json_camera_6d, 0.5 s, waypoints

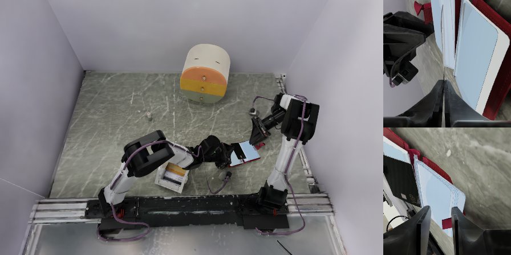R 286 67 1039, -76 54 36, 55 23 81, 24. L 184 99 994, 87 9 49, -44 58 68, 0. Camera 938, 4 -51 -86
{"right": {"position": [0.286, 0.067, 1.039], "rotation": [-0.348, -0.812, 0.469, 0.546, 0.231, 0.805], "gripper": 0.024}, "left": {"position": [0.184, 0.099, 0.994], "rotation": [0.227, 0.810, -0.541, -0.444, 0.581, 0.683], "gripper": 0.000}}

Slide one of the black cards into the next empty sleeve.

{"right": {"position": [0.286, 0.067, 1.039], "rotation": [-0.345, -0.813, 0.470, 0.546, 0.234, 0.805], "gripper": 0.024}, "left": {"position": [0.193, 0.097, 0.996], "rotation": [0.225, 0.805, -0.549, -0.454, 0.585, 0.672], "gripper": 0.000}}
